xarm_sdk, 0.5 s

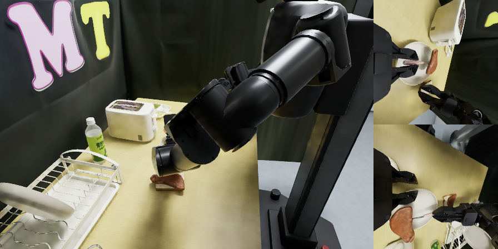R 269 -37 68, 16 58 -80, 97 5 23, 21. L 387 51 85, 16 -87 -47, -96 -25 13, 13. Camera 171 805 662, 20 -83 -52, -97 -23 0
right.set_servo_cartesian([269.3, -36.7, 67.6, 163.9, -33.7, 102.0])
right.set_gripper_position(189)
left.set_servo_cartesian([386.8, 51.2, 85.2, 165.2, -60.6, -62.4])
left.set_gripper_position(117)

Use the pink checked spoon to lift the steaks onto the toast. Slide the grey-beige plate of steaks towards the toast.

right.set_servo_cartesian([260.7, -53.1, 88.3, 163.4, -33.7, 102.0])
right.set_gripper_position(192)
left.set_servo_cartesian([386.8, 49.7, 87.1, 165.1, -60.6, -62.2])
left.set_gripper_position(0)
